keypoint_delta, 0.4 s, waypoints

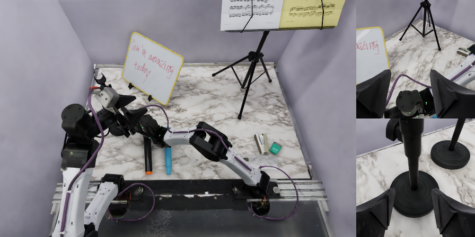R -279 867 475, -89 8 45, 45 0 89, 55. L -140 561 379, 74 -1 67, 67 -1 -74, 59. Camera 949, -1 87 50, 100 1 0

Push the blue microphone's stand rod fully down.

R530440484498486495501486503 L500500500503500497497501504
